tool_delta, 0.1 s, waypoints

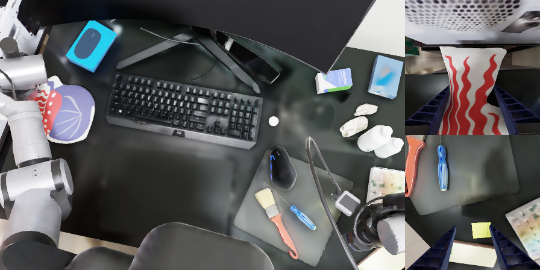R 388 1046 32, -10 99 8, 66 0 75, 61. L -501 1082 376, -36 93 10, 24 -1 97, 80. Camera 1121, 0 97 25, 100 0 0

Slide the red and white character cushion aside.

R554469500500507501488 L500484500501500500471
